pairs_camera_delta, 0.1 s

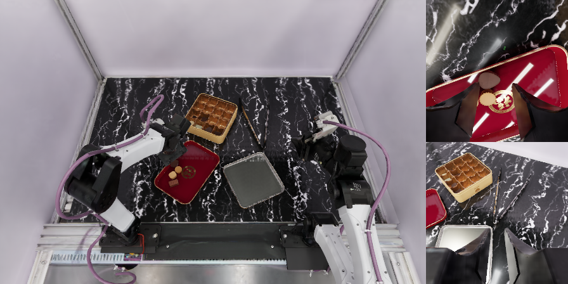R 264 -12 815, -41 -62 67, 91 -36 22, 22. L -150 58 998, -18 14 97, 77 -59 23, 45. Camera 938, 0 -52 -86

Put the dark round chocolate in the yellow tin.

R: position x=+0 y=+0 z=+0 rotation rx=+0.0 ry=+0.0 rz=-0.1 grip=-1 | L: position x=-1 y=+15 z=+9 rotation rx=-2.8 ry=-1.2 rz=+1.4 grip=+1
